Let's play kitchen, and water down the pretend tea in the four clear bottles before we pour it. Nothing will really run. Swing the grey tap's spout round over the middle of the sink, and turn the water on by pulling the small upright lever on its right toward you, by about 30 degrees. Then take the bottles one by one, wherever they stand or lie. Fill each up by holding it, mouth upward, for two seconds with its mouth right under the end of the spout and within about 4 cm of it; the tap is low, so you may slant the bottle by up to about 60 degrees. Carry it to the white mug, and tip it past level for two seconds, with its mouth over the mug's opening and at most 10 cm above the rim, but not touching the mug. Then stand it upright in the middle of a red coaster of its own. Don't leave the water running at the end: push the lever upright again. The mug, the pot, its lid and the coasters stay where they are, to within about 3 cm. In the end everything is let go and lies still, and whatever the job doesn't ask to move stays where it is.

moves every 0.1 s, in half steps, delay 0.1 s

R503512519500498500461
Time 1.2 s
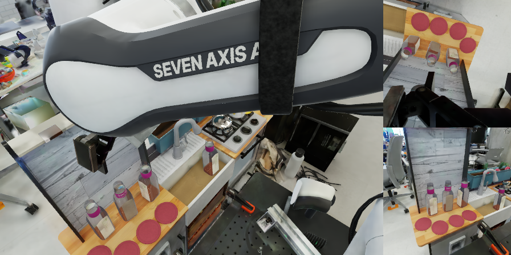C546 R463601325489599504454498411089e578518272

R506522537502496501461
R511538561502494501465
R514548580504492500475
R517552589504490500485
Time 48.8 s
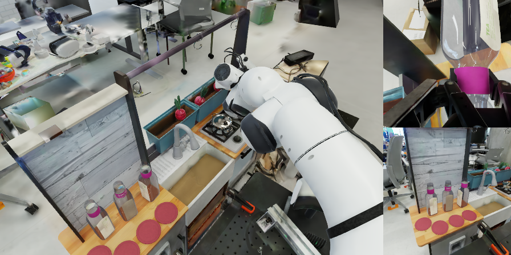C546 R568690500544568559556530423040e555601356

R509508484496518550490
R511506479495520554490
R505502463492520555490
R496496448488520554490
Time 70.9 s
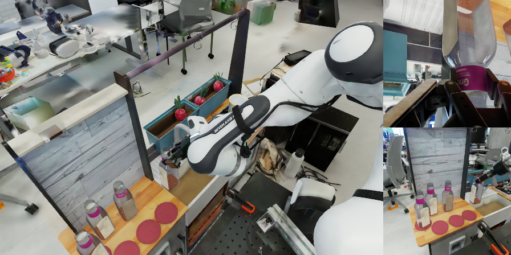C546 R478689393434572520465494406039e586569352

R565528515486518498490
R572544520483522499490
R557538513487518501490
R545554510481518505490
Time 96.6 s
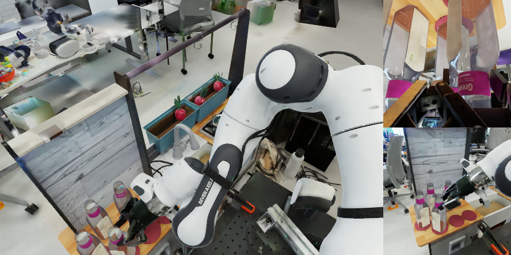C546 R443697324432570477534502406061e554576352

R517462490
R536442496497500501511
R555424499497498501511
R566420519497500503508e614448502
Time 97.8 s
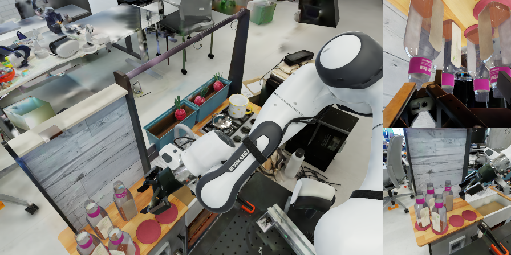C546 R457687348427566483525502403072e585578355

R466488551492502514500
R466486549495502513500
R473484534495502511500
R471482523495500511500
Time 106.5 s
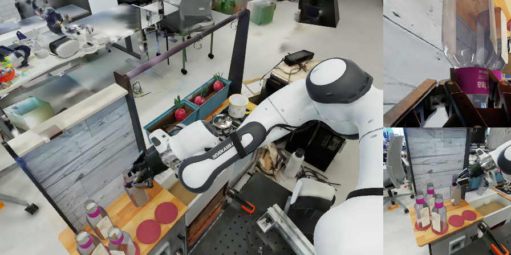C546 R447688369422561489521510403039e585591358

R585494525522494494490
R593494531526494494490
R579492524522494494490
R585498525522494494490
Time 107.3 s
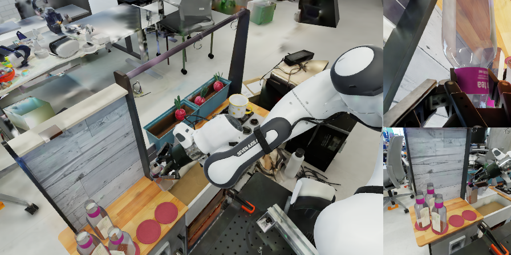C546 R468691380426567499525526407039e596583354

R580512521519494495490
R588518524522494494490
R573512518519496497490
R575516518517496496490
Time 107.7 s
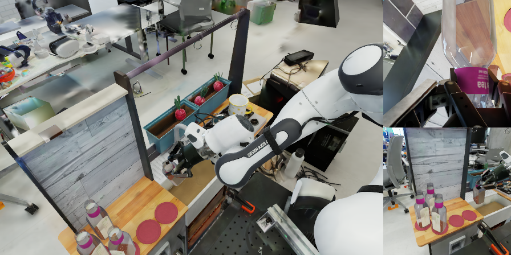C546 R478695385429570504527532409039e599582353

R575518518517496496490
R581524525519496495490
R568516520517496496490
R568520524517496496490
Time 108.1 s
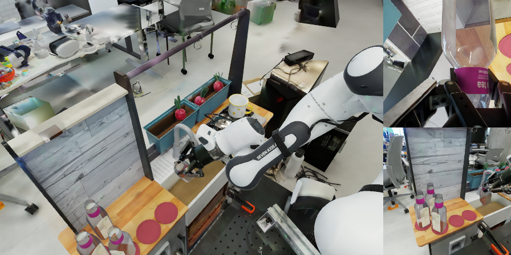C546 R487699388430571507528536411039e602581352

R567524531515498495490
R574530540518498494490
R558522531514498497490
R556526537514500497490
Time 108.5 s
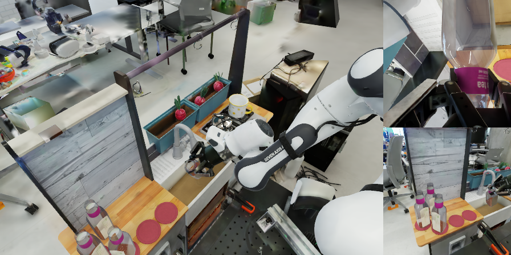C546 R497703393433574512529540413039e605582351

R553530540512502497490
R548532540512502498490
R544540551510504498490
R538544559508508497490
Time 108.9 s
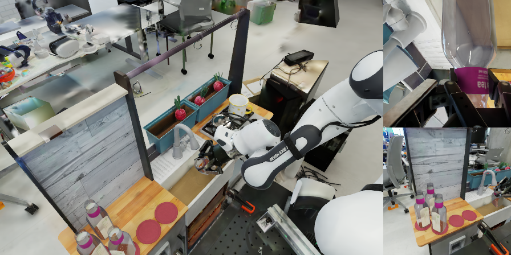C546 R507708400437576517529543415039e606583351

R524538547507506499490e497536507
R510542554503510497490
R497542558499512497490
R490536550499510497490
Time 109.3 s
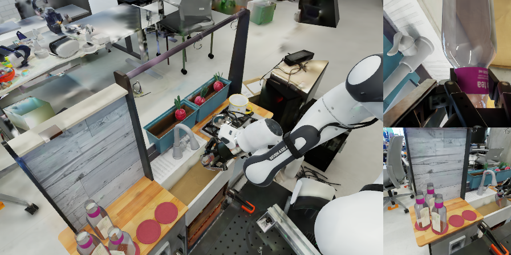C546 R512713409441578521526544414039e605585352

R482534547496510498490
R479532539493512497490
R481532535493512497490
R480528531493512497490
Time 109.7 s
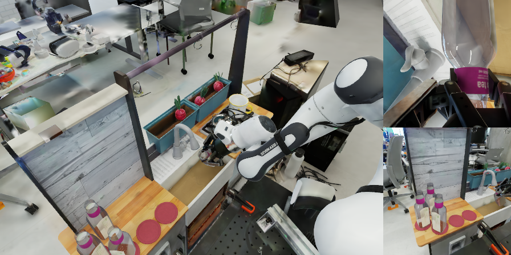C546 R509715416443579524523543413039e601588354

R482526523493510497490
R485524515493508497490
R488524512492506499490
R491524511492506499490
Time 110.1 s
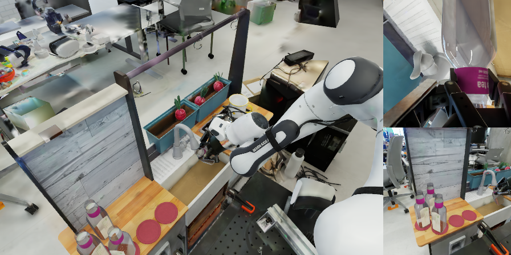C546 R507716419445580524521541411039e597588355

R491524511494508500490
R488522508494508500490
R488520502494506500490
R493520497494504500490
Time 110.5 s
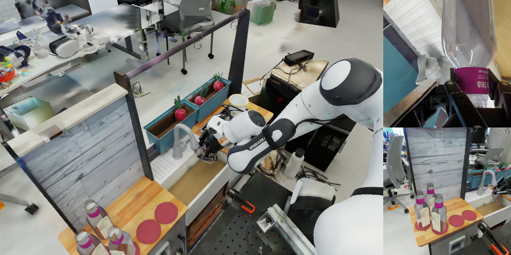C546 R506716422446581524519540410039e595589356

R498520495
R502520494
R503518493
R500516494
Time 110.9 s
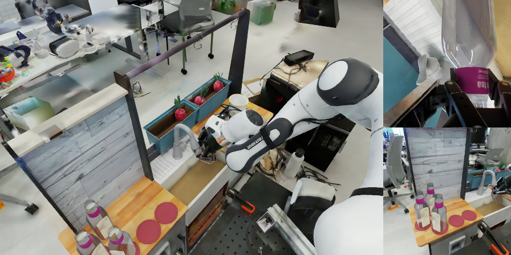C546 R505717422447581524519539410039e594589356

R500512496
R501506498
hold
hold
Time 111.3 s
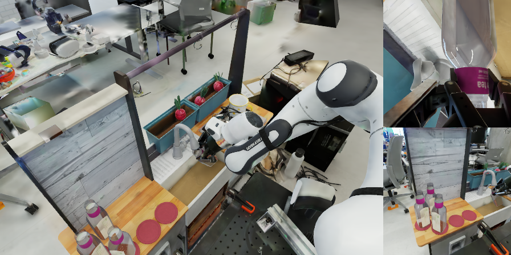C546 R505719421447581523517537409039e594590356

hold
hold
hold
hold
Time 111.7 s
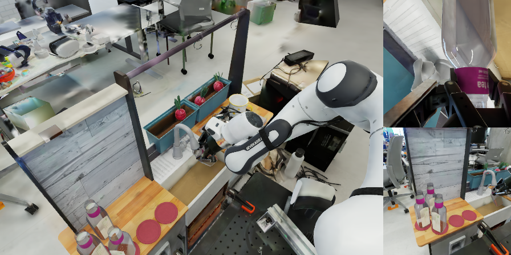C546 R505719422447581523518538409039e594591356

hold
hold
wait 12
R511494485502498501490
R522488473
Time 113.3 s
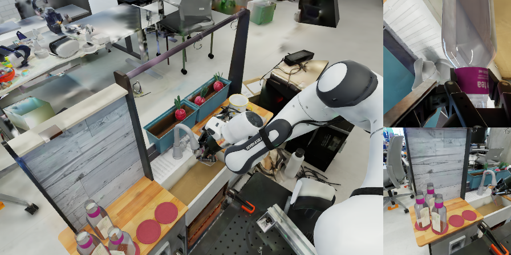C546 R505719421447581523518538409039e594590356

R536476461504496500490
R545464454506494500490
R551448452509494499490
R550434454510494498490
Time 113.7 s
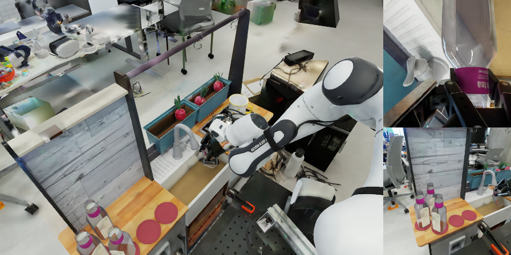C546 R508717417446581523519538410039e596587355

R550420463512494497490
R549410471514494493490
R558400492515498489490
R568394509515500485490
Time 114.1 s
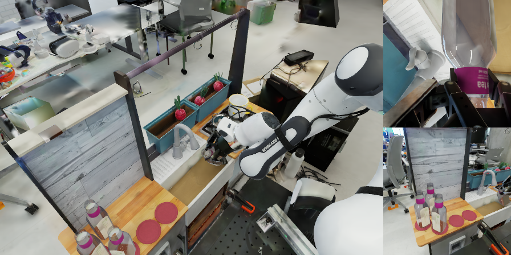C546 R515709413446580525521542412039e599577352

R574402531516506483490
R574412546514510482490
R573426554511512483490
R548448542509510489490
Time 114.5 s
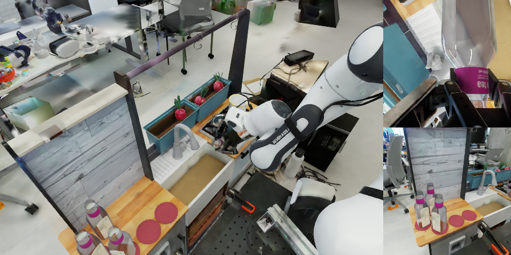C546 R526695418454582533524547415039e597563347

R543458546507512488490
R545466554505514487490
R550466567506516485490
R536470559505512489490
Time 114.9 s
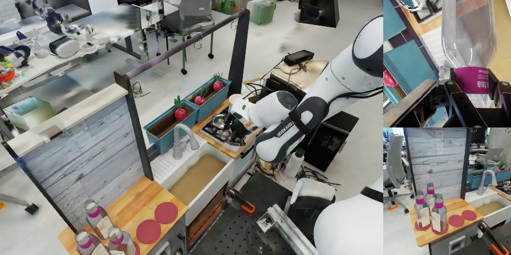C546 R534691424460584537524549416039e596557344

R536470569507514488490
R539472577507514488490
R547474589508516486490
R535476576507514490490
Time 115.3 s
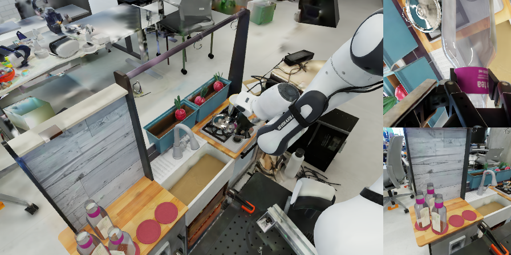C546 R541688433467585542523550416039e593555343

R536476580507514490490
R536480585507514488490
R543480594507516488490
R531482580507514490490
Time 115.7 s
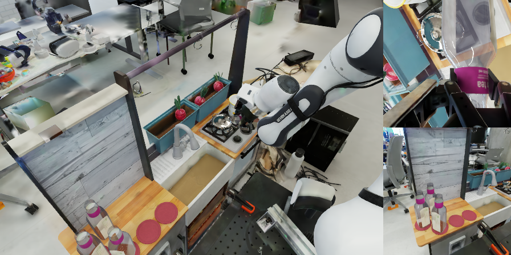C546 R548686442474585545521551417039e591555344

R530486584508514490490
R530490589508514490490
R530496589508514490490
R530500599508514490490
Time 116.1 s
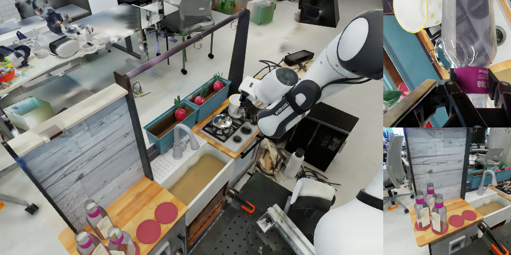C546 R554683452482585549520552417039e588556345

R529506606508514490490
R523510599508512492490
R519516604510512491490
R519520610510512491490
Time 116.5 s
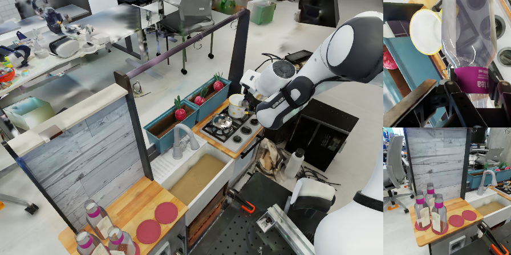C546 R559683461488585551519553417039e586559347

R518524616511512489490
R516528622512512488490
R514532625514512487490
R512534627515512485490
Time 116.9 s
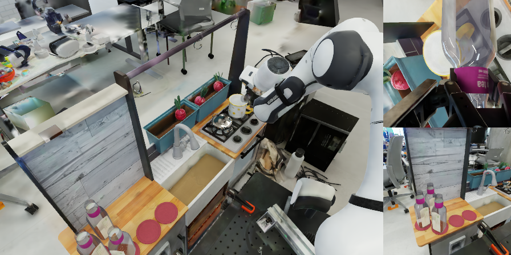C546 R565685475497584555518554418039e583568352

R502530603514510488490
R497532601515508485490
R496532596515506480490
R497530594516504478490
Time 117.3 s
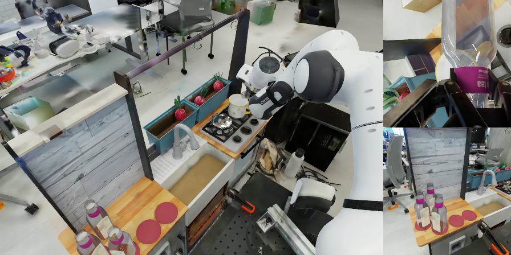C546 R568689486506582558519556419039e578579356

R491526588515504480490
R488522580515500476490
R487518568515498474490
R485514561515496474490
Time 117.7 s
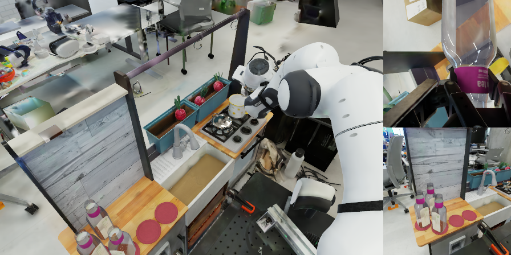C546 R570691494514579560524556420039e573588358

R480508552513494469490
R480504548514492462490
R478500541512492471490
R476496537514490467490
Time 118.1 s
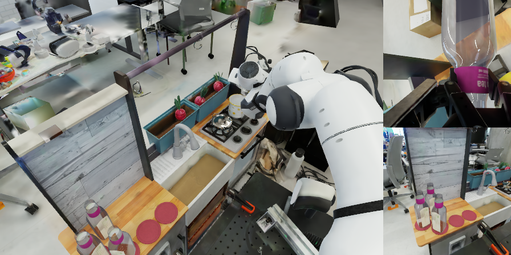C546 R571693498524575561534553422039e569595358

R477496534514490462490
R479494530513488458490
R473492528512486455490
R468492525512486462490
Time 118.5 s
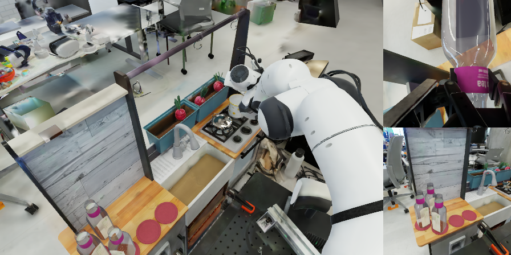C546 R572692501536568564547546425039e564600358

R467492523512488466490
R468494519511490479490
R471496518512492488490
R471496516511494494490
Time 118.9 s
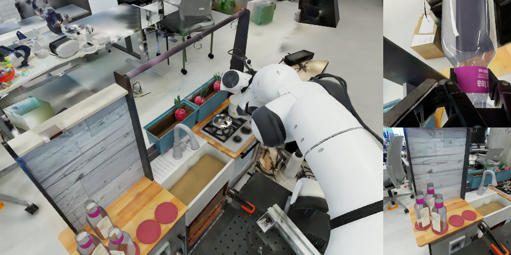C546 R572692502541563566555541427039e561602357

R474496515510494496490
R470498514509494495490
R468498515509494495490
R469500511508496497490
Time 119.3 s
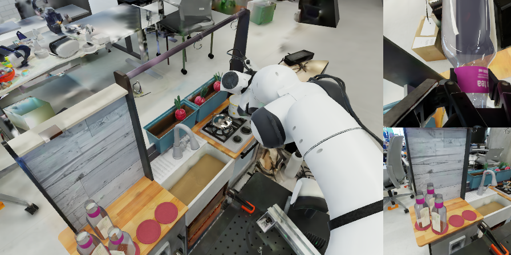C546 R571691503542561568556541428039e561604357

R479502509507498499490
R491502505
hold
R508498501
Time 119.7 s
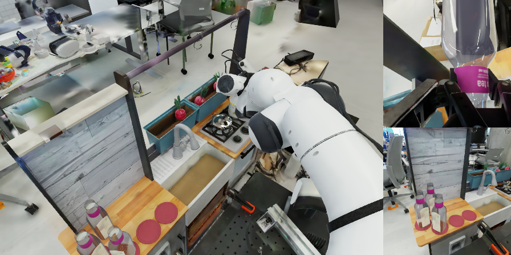C546 R567692504541558570558543430039e560606357

R506496500
R504498500
hold
hold
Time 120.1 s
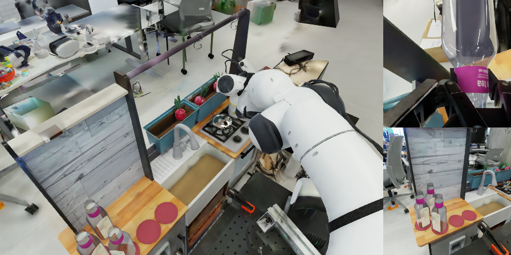C546 R568691504542558570557543430039e560606357

hold
hold
hold
hold
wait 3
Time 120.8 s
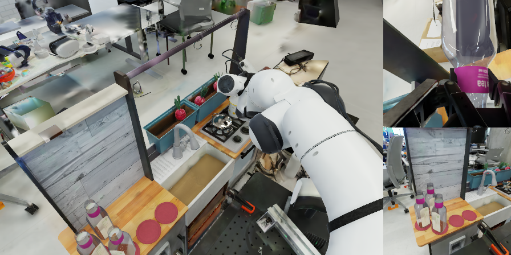C546 R568691504542558570557543430039e560606357

hold
hold
hold
hold
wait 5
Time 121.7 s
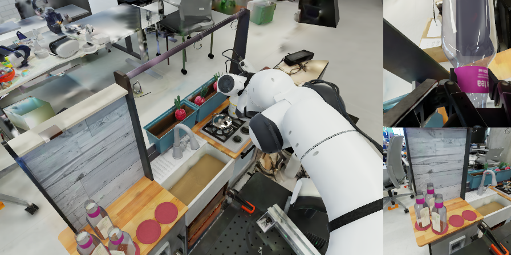C546 R568691504542558570557544430039e560606357

hold
hold
hold
hold
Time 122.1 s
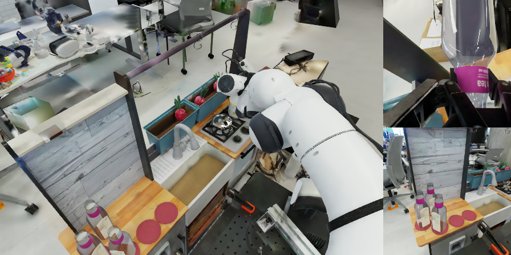C546 R568691504542558570557543430039e560606357

R502502496498502506490
R502504494499504513490
R503506493497508523490
R505506489497512533490
R502506486495514543490
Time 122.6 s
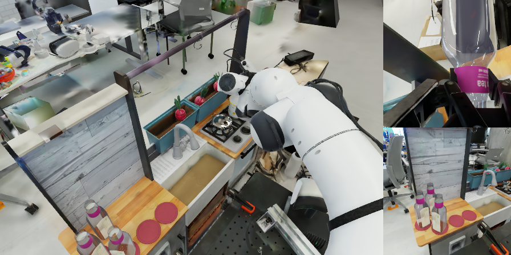C546 R568692503539561568552546428039e562605357

R501506481493514547490
R500506474491514548490
R498504464489516547490
R492500447486516548490
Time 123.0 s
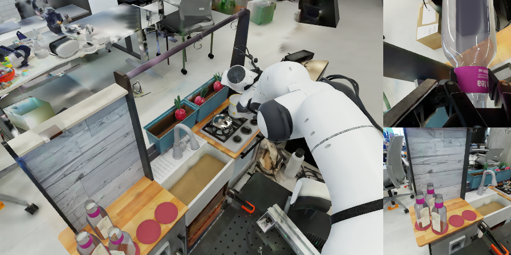C546 R568692502531570565538553424039e566600358

R486494429483514549490
R480488409481512544490
R479484396479510539490
R481482390480508533490
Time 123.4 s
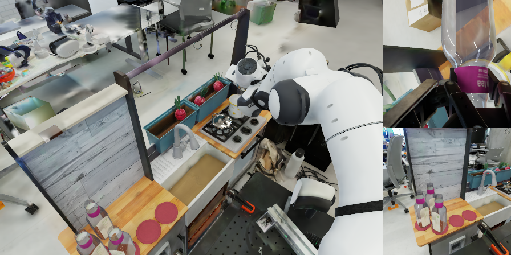C546 R564691494516580558520555419039e571588357

R479484385479506528490
R481488381480506526490
R492492401484506522490
R494496402485506520490
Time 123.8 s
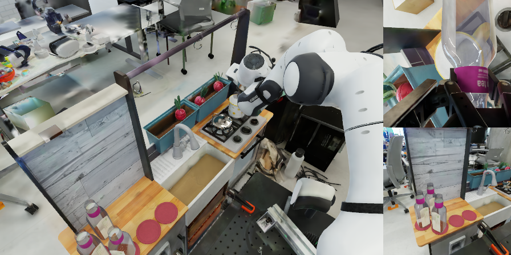C546 R558688482507585552514550415039e574576355

R493498404486506518490
R501500425489506515490
R496500422489506515490
R492500421490506518490
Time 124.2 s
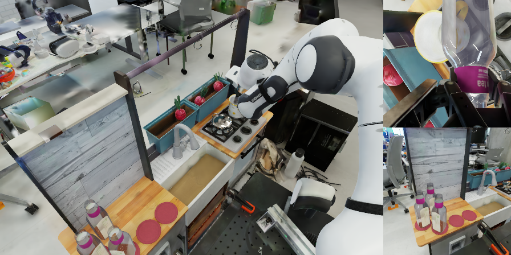C546 R552688469499589546511546412039e577566351

R498502432492506514490
R495502429491506516490
R491502424491506516490
R485502418490506518490
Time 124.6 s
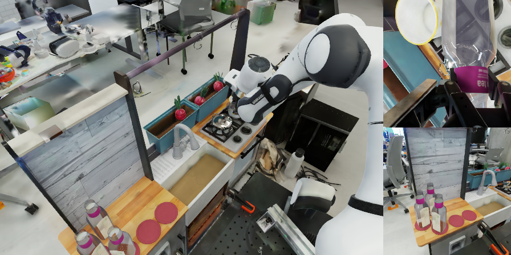C546 R545688459492590542509543410039e579561349

R497502436492506514490
R495502435492508514490
R493502434492508514490
R485504427491506516490
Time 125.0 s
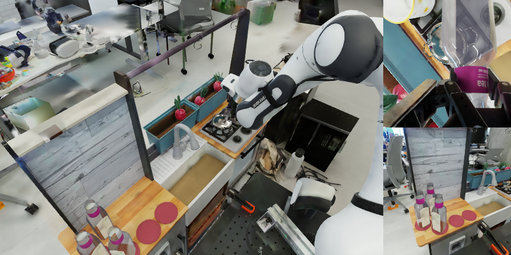C546 R539688450486591539509540409039e580558347

R494504441492508514490
R494504441492508514490
R493502440492508514490
R488504436492506514490
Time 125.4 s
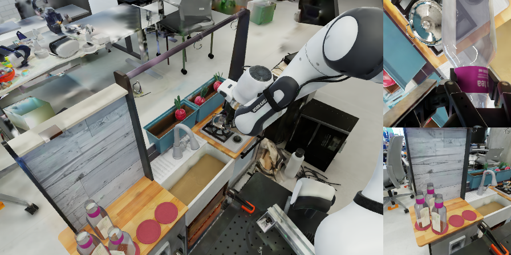C546 R532688438478591534508537407039e582554345

R481504431491506516490
R478504430491506516490
R478504430491508516490
R495504455493508510490
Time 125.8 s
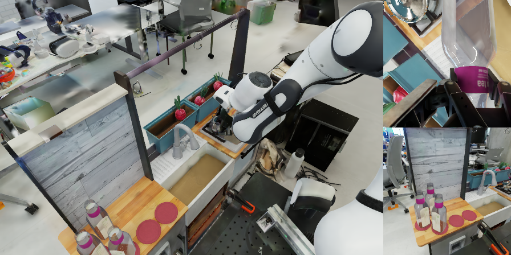C546 R524689428472591530509534406039e584553344

R495504455493510512490
R491502455493510512490
R481502447492508514490
R492504462493510512490
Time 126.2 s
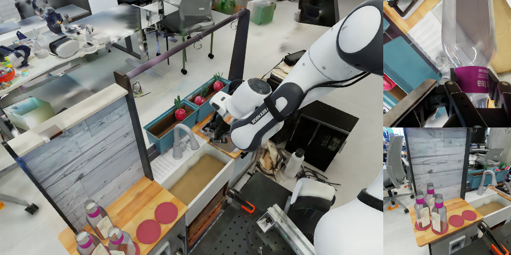C546 R516689417465590526510531405039e585552343

R491504459493510512490
R487504458492510514490
R494504469493512512490
R485504463492510514490
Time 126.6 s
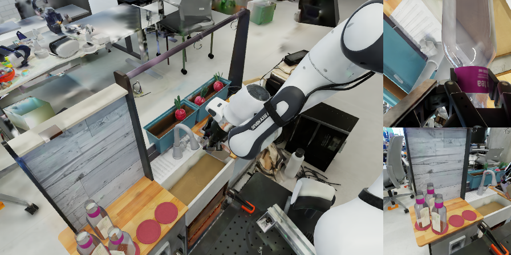C546 R510689407459589522511528405039e586551342

R480506461490510513490
R487508473491512511490
R481508468490512513490
R474510465489512517490
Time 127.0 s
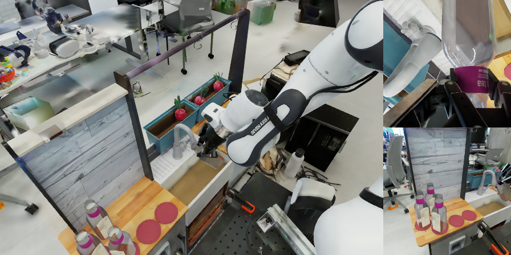C546 R504688399455588518513526404039e587551342

R473510467489512517490
R466512462488512519490
R461512458487512521490
R457512454485512520490
